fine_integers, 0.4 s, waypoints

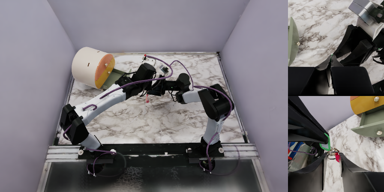R 303 7 189, 2 100 7, 83 2 -56, 30. L 318 12 248, 74 -32 -59, -33 -94 9, 2. Camera -173 44 954, 50 -1 -87, -2 -100 0
30283,750,18875,-13799,-7098,-7910,2965,31761,1223,24816,25863,-3814,12849,241

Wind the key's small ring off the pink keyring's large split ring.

30284,709,18941,-13750,-7182,-7960,4507,31765,1203,24848,25857,-3799,12852,0
